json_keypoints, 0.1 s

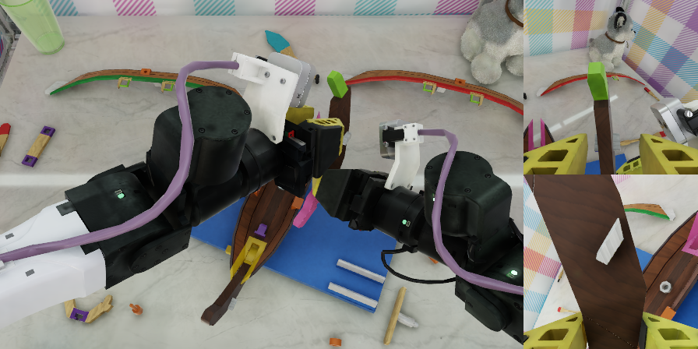R 272 -67 200, 61 69 -39, 32 -66 -68, 31. L 299 -48 290, 64 -70 -31, -63 -72 30, 33. Camera 12 2 714, 46 3 -89, 1 -100 -2
{"right": {"points": [198.8, -150.0, 246.2, 264.5, -50.7, 217.0, 280.5, -84.3, 182.8]}, "left": {"points": [221.6, 36.2, 327.7, 282.1, -66.7, 298.3, 315.8, -28.6, 282.5]}}

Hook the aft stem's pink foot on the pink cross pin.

{"right": {"points": [197.5, -150.4, 253.4, 268.8, -59.2, 219.9, 275.8, -72.0, 206.2]}, "left": {"points": [220.9, 37.2, 328.7, 280.9, -66.0, 299.3, 315.0, -27.8, 283.6]}}
